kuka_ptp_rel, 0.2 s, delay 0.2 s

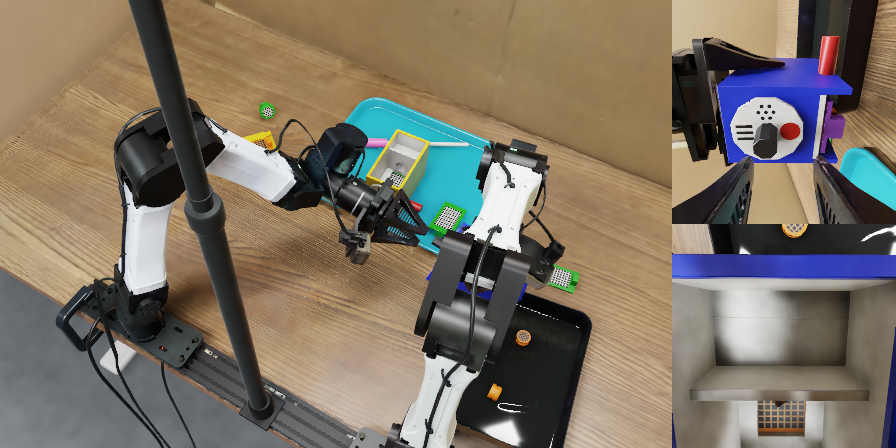R joints 8 104 85 -74 -1 96, 324 -206 136, -3 0 -100, -100 -3 3, 70. L joints -29 107 53 25 55 110, 319 -87 158, 4 -96 -26, -8 26 -96, 35. Camera -259 -285 1067, 48 29 -83, 51 -86 -1

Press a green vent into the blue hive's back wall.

R: PTP_REL {A1 0.01, A2 0.12, A3 0.15, A4 -0.03, A5 0.01, A6 0.02}
R: GRIP(28.4)
L: PTP_REL {A1 1.54, A2 -2.06, A3 -1.40, A4 -2.28, A5 -2.23, A6 -5.41}
L: GRIP(36.3)
